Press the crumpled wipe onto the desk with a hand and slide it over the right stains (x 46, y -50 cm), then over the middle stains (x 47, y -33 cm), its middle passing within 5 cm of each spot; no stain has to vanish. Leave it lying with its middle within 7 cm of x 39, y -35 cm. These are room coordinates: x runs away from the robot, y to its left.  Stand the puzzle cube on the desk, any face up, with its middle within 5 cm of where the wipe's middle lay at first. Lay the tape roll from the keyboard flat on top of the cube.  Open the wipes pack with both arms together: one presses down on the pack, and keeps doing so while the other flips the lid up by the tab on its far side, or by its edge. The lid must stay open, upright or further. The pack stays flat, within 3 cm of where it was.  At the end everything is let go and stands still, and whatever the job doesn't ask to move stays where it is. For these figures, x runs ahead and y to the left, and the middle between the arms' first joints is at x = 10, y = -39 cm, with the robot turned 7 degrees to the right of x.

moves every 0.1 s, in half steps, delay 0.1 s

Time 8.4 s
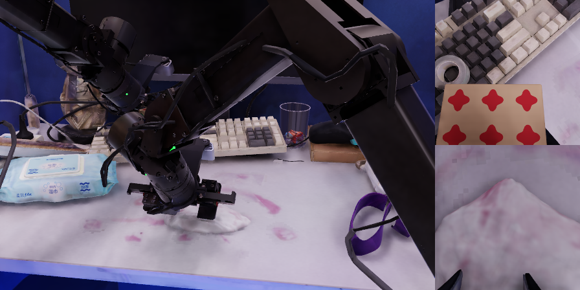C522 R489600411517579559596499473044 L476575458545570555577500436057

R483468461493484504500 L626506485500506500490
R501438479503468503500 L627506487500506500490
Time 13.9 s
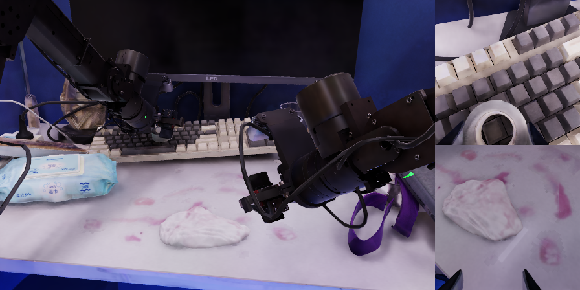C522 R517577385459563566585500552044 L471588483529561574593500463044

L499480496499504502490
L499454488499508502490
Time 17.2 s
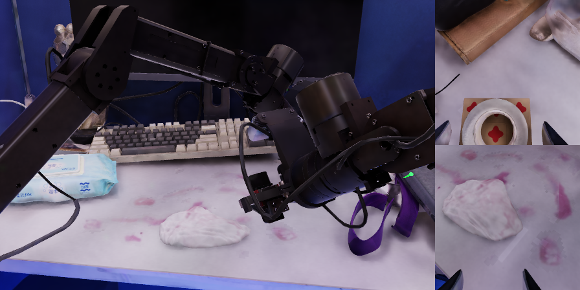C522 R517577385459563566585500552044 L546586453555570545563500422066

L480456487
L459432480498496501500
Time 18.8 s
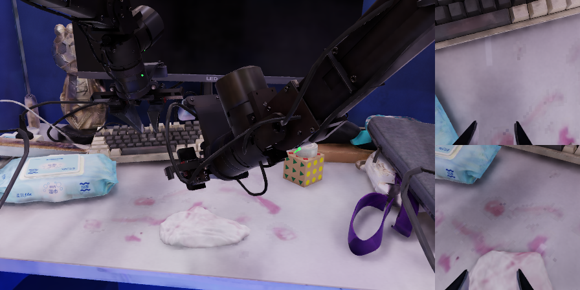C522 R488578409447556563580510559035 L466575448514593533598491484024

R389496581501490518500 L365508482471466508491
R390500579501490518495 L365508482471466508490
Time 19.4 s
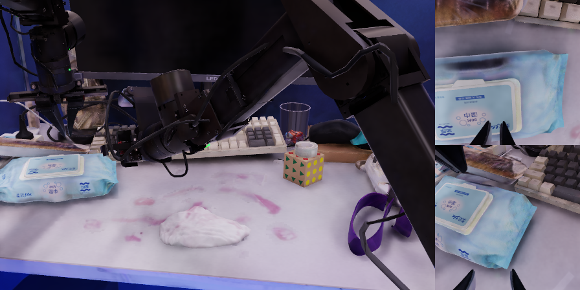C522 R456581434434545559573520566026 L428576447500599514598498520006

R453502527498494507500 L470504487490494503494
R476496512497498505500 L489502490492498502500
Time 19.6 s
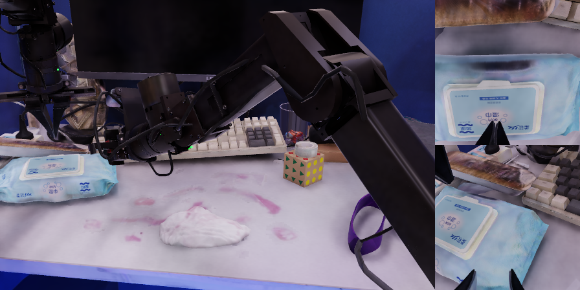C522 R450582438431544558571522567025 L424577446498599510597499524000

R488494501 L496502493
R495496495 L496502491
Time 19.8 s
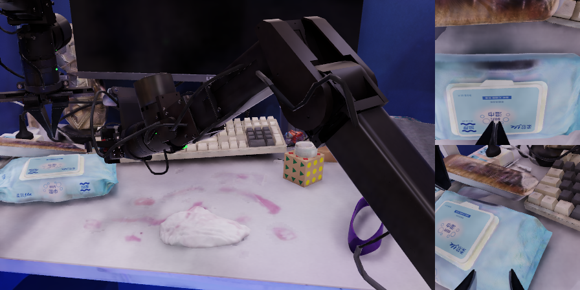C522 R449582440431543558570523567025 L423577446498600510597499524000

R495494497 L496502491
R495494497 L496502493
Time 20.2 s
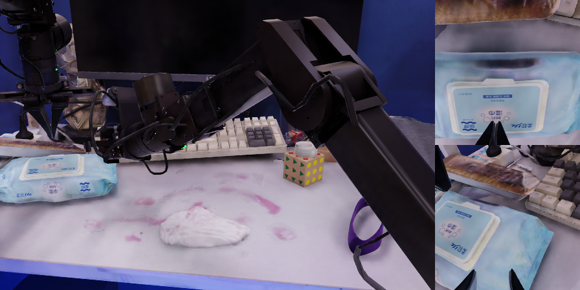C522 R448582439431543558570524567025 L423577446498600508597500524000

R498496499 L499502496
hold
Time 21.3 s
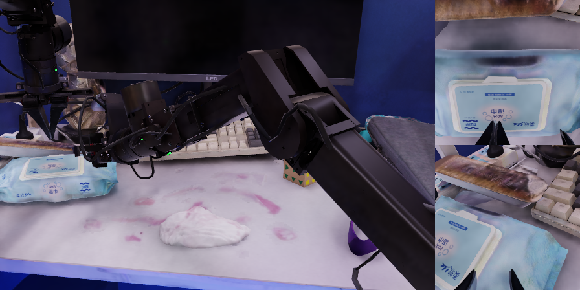C522 R442587444429542557569524568025 L423577445498600508597501524000

R497534505
R501532502
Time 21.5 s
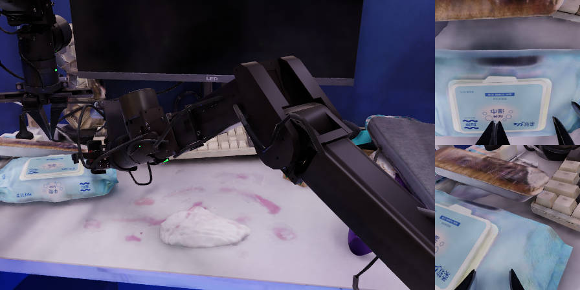C522 R441590445430543557569525568025 L423577445498600508597501524000

R504536499
R507542496
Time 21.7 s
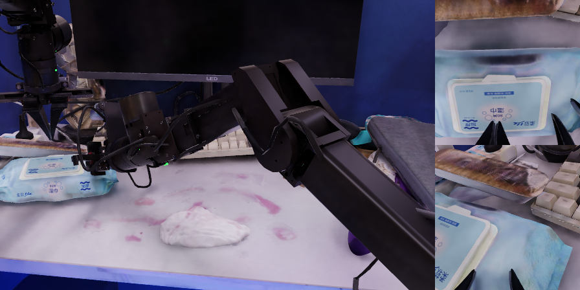C522 R440590445429541557569524568025 L423577445498600508597501524000

R509542494497500495500
R509540494494500493500
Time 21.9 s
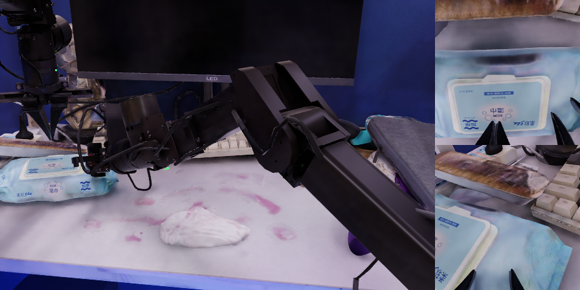C522 R440590446429539558569524568025 L423577445498600508597501524000

R509540494492500494500
R509540494492500494500
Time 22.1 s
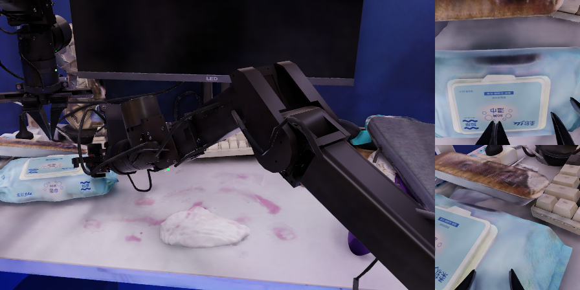C522 R440590446428539558569524569024 L423577445498600508597501524000

R509538494492500494500
R509538494492500492500
R509536494492500492500
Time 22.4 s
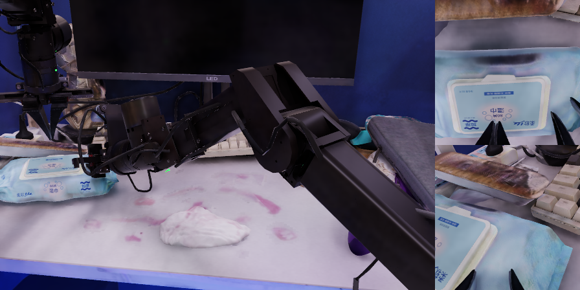C522 R440591446428538558569524569024 L423577445498600508597501524000

R507536494492502492500
R507534494494502493500
R507530494494502493500
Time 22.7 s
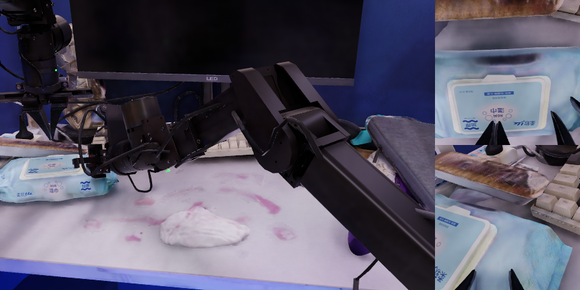C522 R440591446428538558568524569024 L423577445498600508597501524000

R507530494494500493500
R507530494494500493500
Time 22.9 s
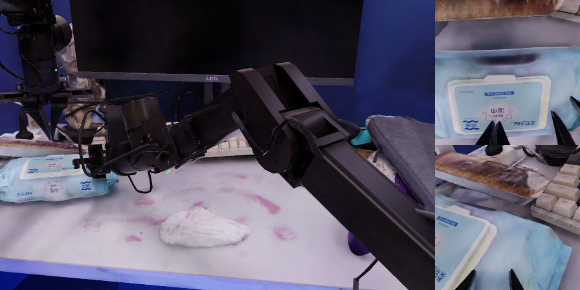C522 R440591446428538558568524569024 L423577445498600508597501524000

R507528494494500493500
R507526494494502493500
R507526494494502493500
R507528494492500494500
R505528495492500494500
R507528494494500493500
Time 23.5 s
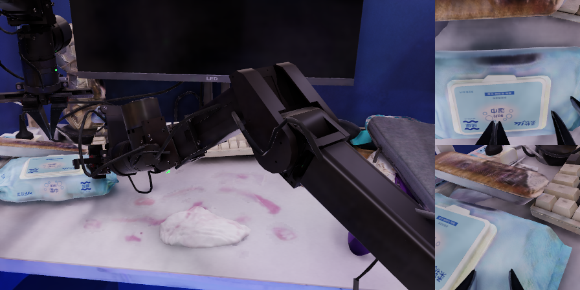C522 R440591446428538558569524569024 L423577445498600508597501524000

R507526494494500493500
R507526494494502493500
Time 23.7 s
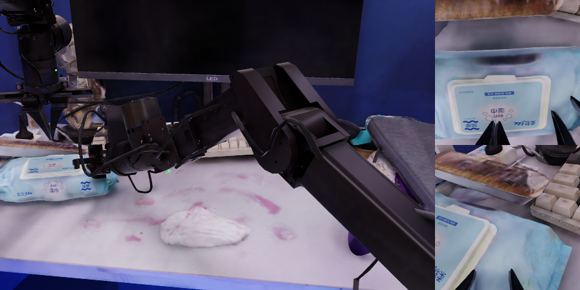C522 R440591446428538558569524569024 L423577445498600508597501524000

R507528494494502493500
R507526494494500493500
R507526494494500493500 L494512518489500497500
R507526494492500494500 L490524534475498492500
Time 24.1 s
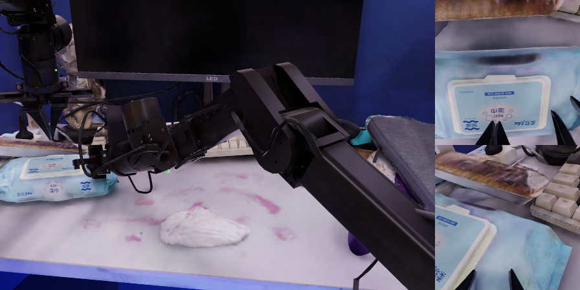C522 R440591446428538558569524569024 L423577446498600507597501524000

R507526494494502493500 L491534536468496490500
R507526494494502493500 L495536526464496489500
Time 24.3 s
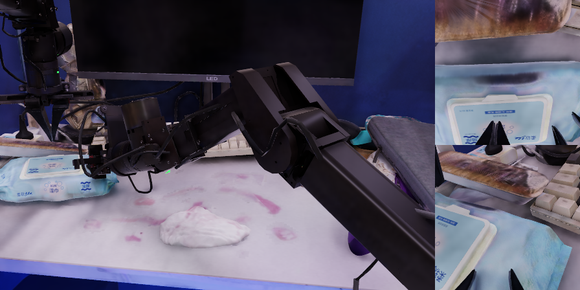C522 R440591446428538558569524569024 L421581451499600498597501525000

R507526494494500493500 L499532513475498490500
R505526495492500494500 L502530499484500494500
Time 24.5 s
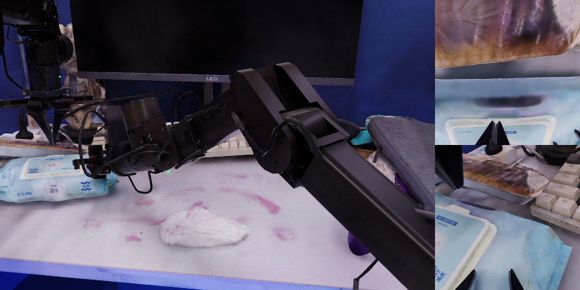C522 R440591446428538558569524569024 L420585454502599488596501526000

R507526494492500494500 L503522497491502496500
R507526494494502493500 L504524499493500496500
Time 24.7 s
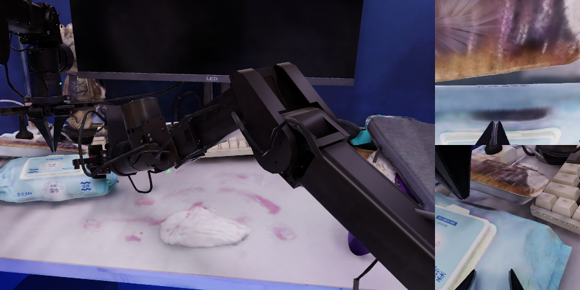C522 R440591446428539558569524569024 L420588454503599484596502526000

R507526494495502495500 L507514494495500495500
R505526495495500495500 L508504490
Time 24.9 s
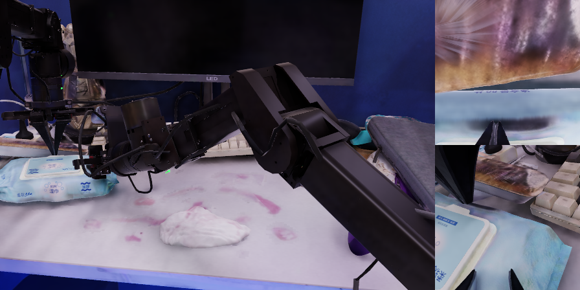C522 R440592446428539558569524569024 L420590454503598482597502526000

R505522495495500495500 L507500488
R505520495495500495500 L508496483
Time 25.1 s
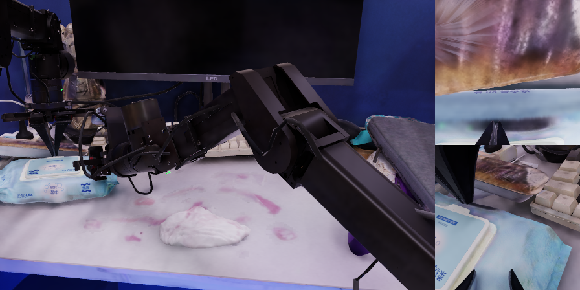C522 R440592446428539558569524569024 L420590454503598483597501526000

R505520495495502495500 L508490481
R505518497495500495500 L508484481
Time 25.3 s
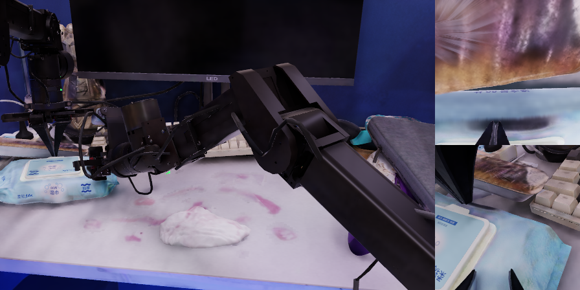C522 R440592446428539558569524569024 L420590453504599483597501526000

R505518495495500495500 L509476479
R505518495495500495500 L510468483
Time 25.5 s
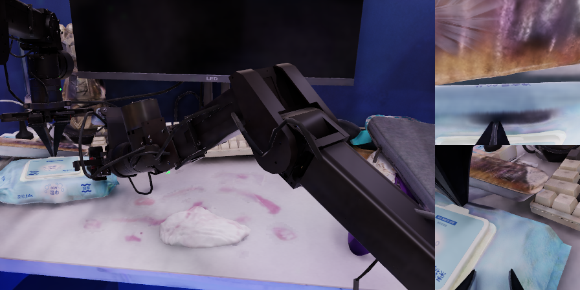C522 R440592446429539558569524569024 L420589452504598482597501526000

R505518497497502495500 L510458477501498496500
R505518495 L513456470502498491500
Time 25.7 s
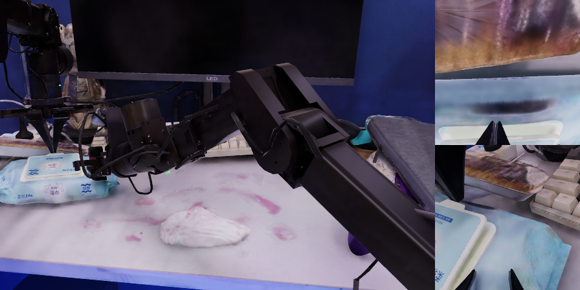C522 R441592446429539558569524569024 L421587451504599483597501526000

R505518495 L514454459507496486500
R503518495495500495500 L516454452509496481500
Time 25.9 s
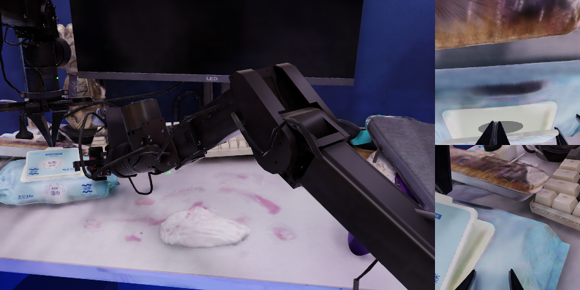C522 R441592445429539558569524569024 L421583449506599486597498526000

R503518497495500495500 L523460438516496475500
R505518497 L526466433522498474500
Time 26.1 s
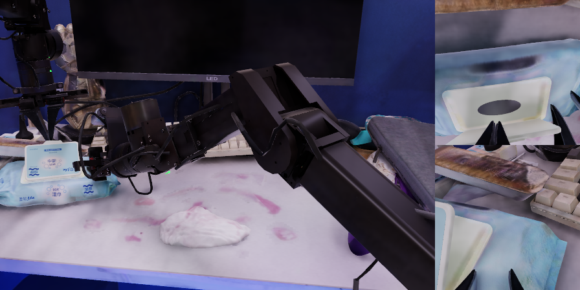C522 R440592445429540558569524569024 L423579443511599489596492528000

R505516497 L518478466520498482500
R505516497 L517492471521500484500
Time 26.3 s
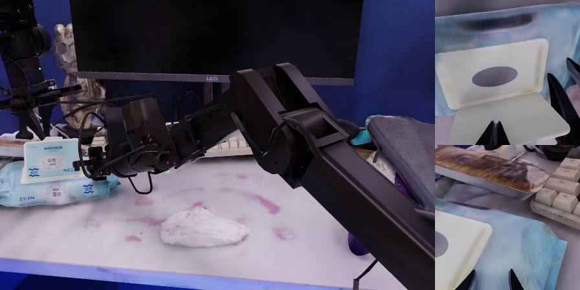C522 R440592445429540558569524569024 L424576437518598495595484528000

R505516497 L520504451525500483500
R505518497 L517496464519500487500
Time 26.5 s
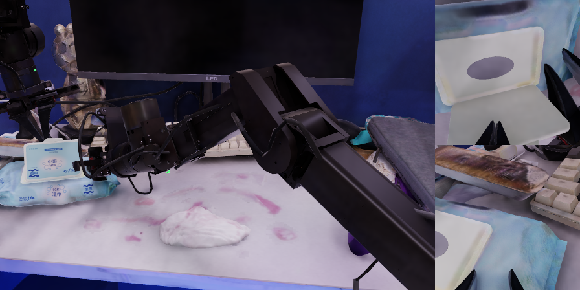C522 R440592445429540558569524569024 L425577432522598500594479527000

R505518497 L517500477520500489500
R505516497 L517514469520500489500
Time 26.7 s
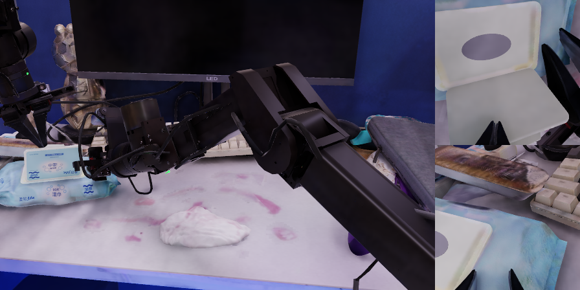C522 R440592445429540558569524569024 L427576428525597506593474526000

R505516497 L509492487518496499500
R505516497 L501466520520492513500
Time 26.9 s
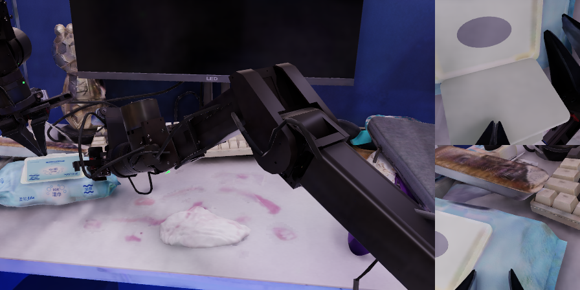C522 R440592445429540558569524569024 L427578424527596510592471525000

R500496500 L491452527519486524518
R497474505 L483446521517482526518
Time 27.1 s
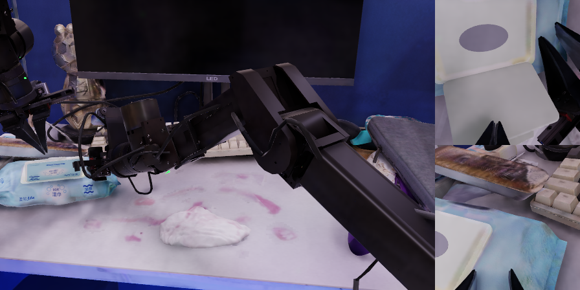C522 R440592445429540557569524568024 L427575426521596516593475525003

R503454497498502499510 L477444506515480527540
R508434492502502501510 L474444496515480527539
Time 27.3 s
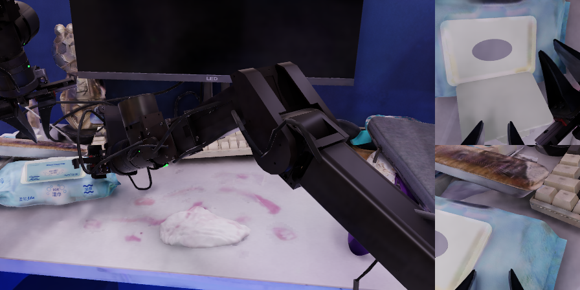C522 R441592445430544556569524568026 L426570428512597523594482529023

R523432479505502503538 L475452492512484524540
R531432477508502508534 L480462495511486520540
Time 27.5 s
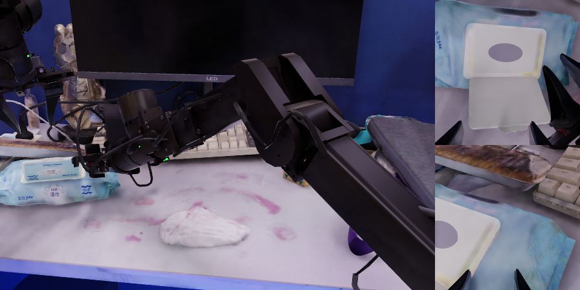C522 R442591442431548554570524567039 L423565427502596527594488533054

R526426483514502513520 L486472495508490514527
R513410493519500518500 L489476497507492511511
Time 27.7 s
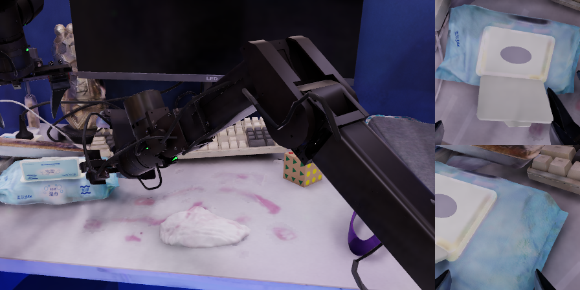C522 R448594437434554552572524565064 L422562426495595530593493536082

R494398508522500521500 L494484500506494507500
R491396513524500521523 L496490501505496503500
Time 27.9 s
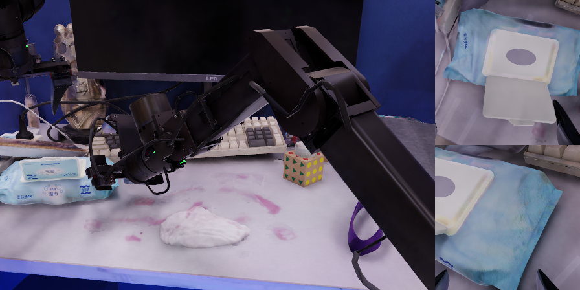C522 R450594435434555552572525565065 L421560426492595531593496537088

R494404508522500519523 L499492502
R494406508522500519513 L499494504
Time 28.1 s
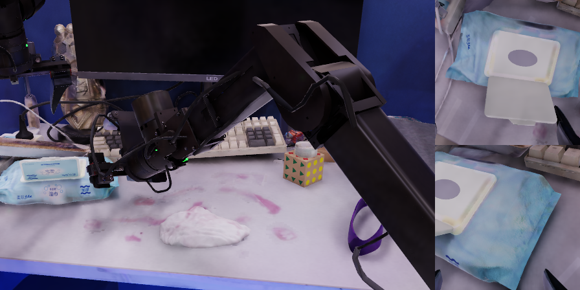C522 R451593433434554552572525565081 L421560426491594532593496538088

R493402512524500521500 L499496504
R491404513524500519500 L499496504
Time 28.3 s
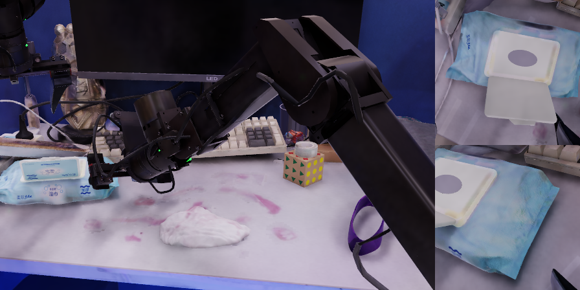C522 R453592432434554552572525565087 L421560426491594532592496538088

R491404513522500519500 L499496502
R491406513522500519500 L501496502
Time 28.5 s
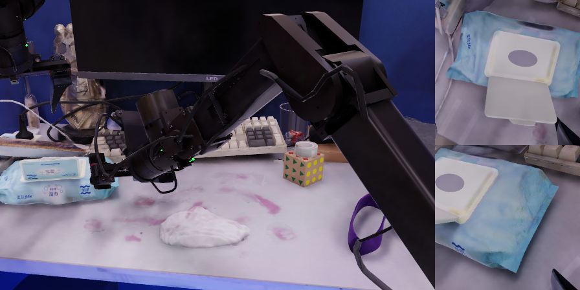C522 R453592431434554552572525565087 L421560426491594532592496538088

R490408515522500519500 L501496504
R486410518522500519500
